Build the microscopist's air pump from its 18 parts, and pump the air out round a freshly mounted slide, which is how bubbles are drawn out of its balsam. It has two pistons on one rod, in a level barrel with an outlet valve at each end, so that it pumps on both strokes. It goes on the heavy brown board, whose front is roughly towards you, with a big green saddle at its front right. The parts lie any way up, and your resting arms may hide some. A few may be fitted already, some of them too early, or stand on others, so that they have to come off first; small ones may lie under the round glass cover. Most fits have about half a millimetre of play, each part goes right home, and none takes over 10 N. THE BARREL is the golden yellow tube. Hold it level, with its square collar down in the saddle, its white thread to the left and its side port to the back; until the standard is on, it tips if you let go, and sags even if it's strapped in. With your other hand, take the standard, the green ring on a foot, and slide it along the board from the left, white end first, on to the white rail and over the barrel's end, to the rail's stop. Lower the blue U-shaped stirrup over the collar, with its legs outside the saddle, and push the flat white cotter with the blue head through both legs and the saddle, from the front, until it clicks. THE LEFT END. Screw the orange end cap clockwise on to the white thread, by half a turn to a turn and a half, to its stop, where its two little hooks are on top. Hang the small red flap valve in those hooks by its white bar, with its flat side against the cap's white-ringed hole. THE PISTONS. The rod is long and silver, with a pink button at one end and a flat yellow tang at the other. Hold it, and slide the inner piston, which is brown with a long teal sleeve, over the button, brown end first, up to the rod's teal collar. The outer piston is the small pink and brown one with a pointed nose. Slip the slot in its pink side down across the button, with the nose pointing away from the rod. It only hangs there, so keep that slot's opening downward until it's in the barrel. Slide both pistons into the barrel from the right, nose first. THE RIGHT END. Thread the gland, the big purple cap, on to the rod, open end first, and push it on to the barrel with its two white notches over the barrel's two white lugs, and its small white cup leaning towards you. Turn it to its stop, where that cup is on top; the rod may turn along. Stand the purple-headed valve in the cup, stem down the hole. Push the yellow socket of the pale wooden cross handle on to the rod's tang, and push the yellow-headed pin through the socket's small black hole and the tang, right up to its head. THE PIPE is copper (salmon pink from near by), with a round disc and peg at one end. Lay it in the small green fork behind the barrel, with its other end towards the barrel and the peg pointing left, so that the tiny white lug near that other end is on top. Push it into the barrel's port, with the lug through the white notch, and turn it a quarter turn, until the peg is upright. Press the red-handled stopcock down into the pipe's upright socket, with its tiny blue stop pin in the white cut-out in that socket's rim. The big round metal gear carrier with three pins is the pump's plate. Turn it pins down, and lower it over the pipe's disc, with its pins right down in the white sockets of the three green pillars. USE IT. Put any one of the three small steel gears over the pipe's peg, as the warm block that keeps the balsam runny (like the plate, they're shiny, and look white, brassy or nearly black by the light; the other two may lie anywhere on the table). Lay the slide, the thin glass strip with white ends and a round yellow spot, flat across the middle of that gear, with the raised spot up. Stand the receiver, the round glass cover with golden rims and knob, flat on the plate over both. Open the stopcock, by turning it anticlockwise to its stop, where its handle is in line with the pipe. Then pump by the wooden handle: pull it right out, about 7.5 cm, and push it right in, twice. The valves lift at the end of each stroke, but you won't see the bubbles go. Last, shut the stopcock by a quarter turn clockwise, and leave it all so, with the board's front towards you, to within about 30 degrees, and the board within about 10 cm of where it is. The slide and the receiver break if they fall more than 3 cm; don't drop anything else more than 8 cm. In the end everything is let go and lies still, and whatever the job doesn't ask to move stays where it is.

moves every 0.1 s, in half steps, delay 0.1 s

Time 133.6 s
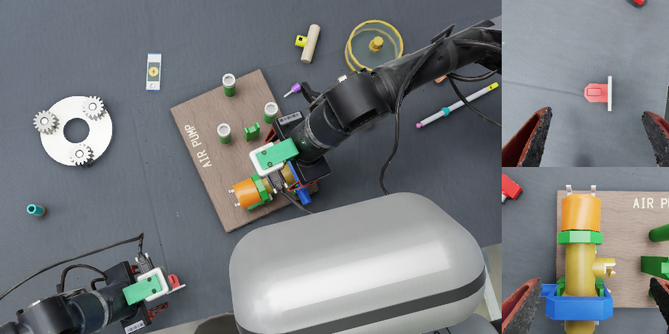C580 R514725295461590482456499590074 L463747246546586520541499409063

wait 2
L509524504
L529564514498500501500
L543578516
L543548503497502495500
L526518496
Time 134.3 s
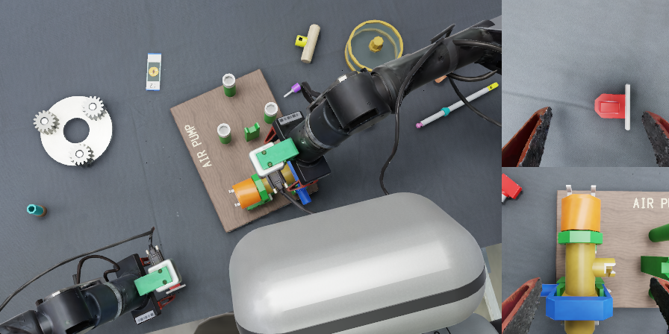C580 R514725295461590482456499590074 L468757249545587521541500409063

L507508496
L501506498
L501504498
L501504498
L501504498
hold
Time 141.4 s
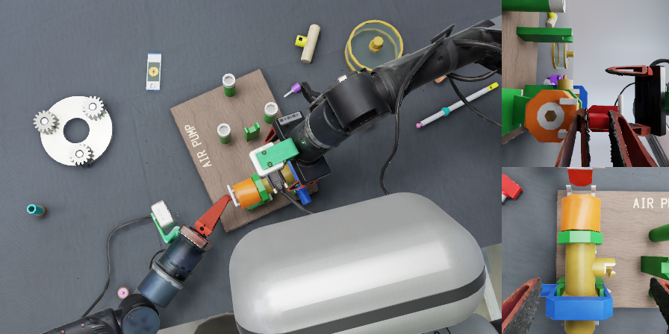C580 R514725295461590482456499590074 L495731283559499581499400499013

hold
L502504501
L502506501
L504506499499502502490
L504506499
L502506501
L502506501
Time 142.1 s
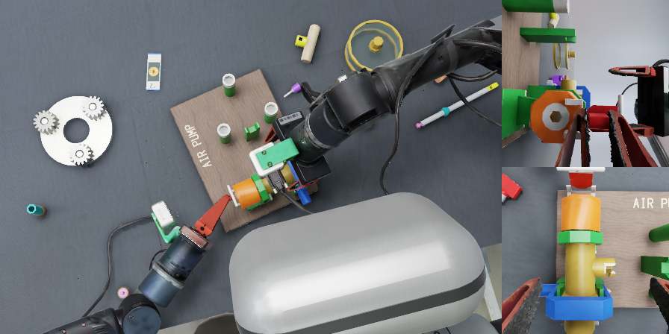C580 R514725295461590482456499590074 L495732283558499581500400499013

L502506501
L502508499
L504508499
L504508499
L504508501
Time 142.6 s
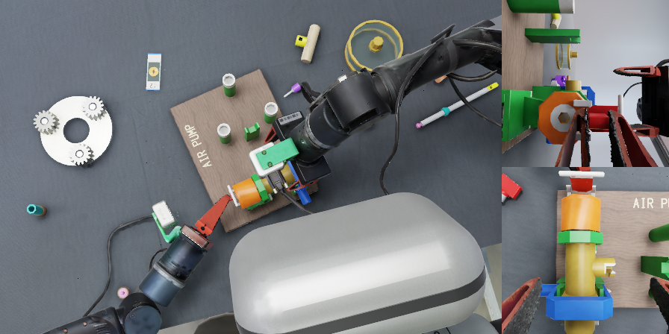C580 R514725295461590482456499590074 L495734283559499581500400499013

L502506501
L502506501
L500508500
L500510500
L502510501
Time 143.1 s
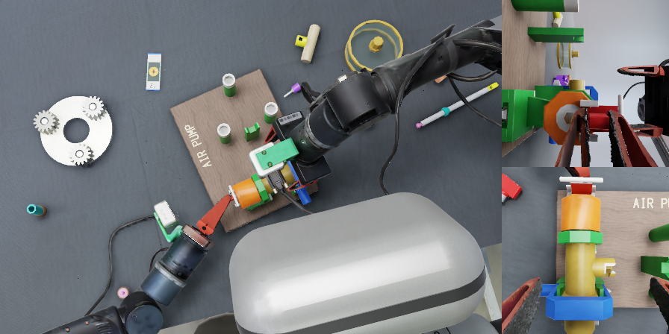C580 R514725295461590482456499590074 L495735283559499581500400499013

L502510501
L502508501
L502508501
L500508500
L500512500
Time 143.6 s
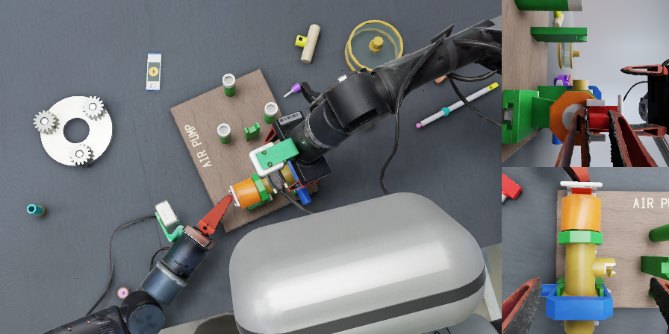C580 R514725295461590482456499590074 L495736284559498581500400498013

L500510500
L500512500
L500508500
L500508500
L502508501
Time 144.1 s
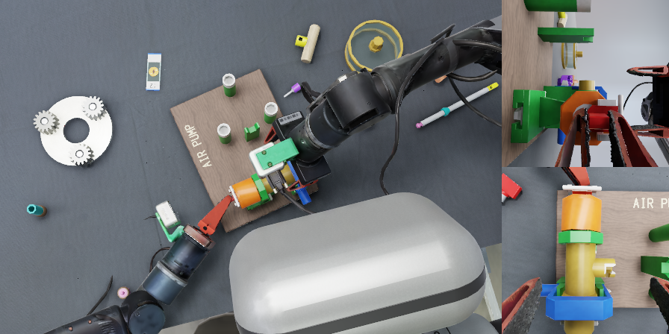C580 R514725295461590482456499590074 L495739284559499581500400499013

L502508501
L502508501
L500508500
L501508498
L500510500
